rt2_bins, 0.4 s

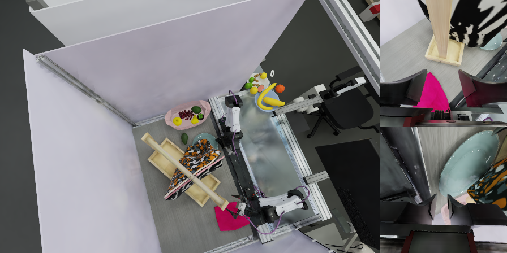R 103 -223 52, 48 1 -88, 88 6 48, 30. L 209 213 232, 70 -60 -38, -67 -74 -5, 86. Camera 389 -95 1432, -7 -22 -97, -95 30 0

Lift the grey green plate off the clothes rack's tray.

0 136 129 108 131 128 128 168 128 128 128 128 128 128 0
